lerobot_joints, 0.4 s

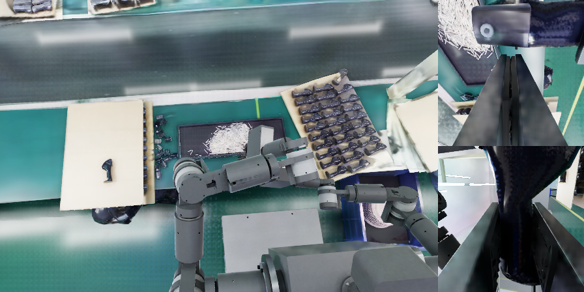R joints 138 -93 -1 78 56 17 -96, 323 186 191, 14 97 19, 2 19 -98, 17. L joints -32 95 11 -77 -113 103 22, 374 195 217, 11 34 -93, -98 17 -6, 0. Camera 168 293 1139, 27 -2 -96, -8 -100 0
{"right_j1.pos": 138.4, "right_j2.pos": -93.5, "right_j3.pos": -0.8, "right_j4.pos": 77.8, "right_j5.pos": 55.5, "right_j6.pos": 17.4, "right_j7.pos": -96.2, "right_grip.pos": 19, "left_j1.pos": -31.8, "left_j2.pos": 95.5, "left_j3.pos": 11.2, "left_j4.pos": -77.2, "left_j5.pos": -113.2, "left_j6.pos": 102.7, "left_j7.pos": 22.3, "left_grip.pos": 0}

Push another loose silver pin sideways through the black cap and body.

{"right_j1.pos": 138.3, "right_j2.pos": -93.6, "right_j3.pos": -0.5, "right_j4.pos": 78.1, "right_j5.pos": 55.7, "right_j6.pos": 17.3, "right_j7.pos": -96.1, "right_grip.pos": 0, "left_j1.pos": -34.3, "left_j2.pos": 96.2, "left_j3.pos": 9.6, "left_j4.pos": -74.7, "left_j5.pos": -114.8, "left_j6.pos": 105.2, "left_j7.pos": 23.4, "left_grip.pos": 65}
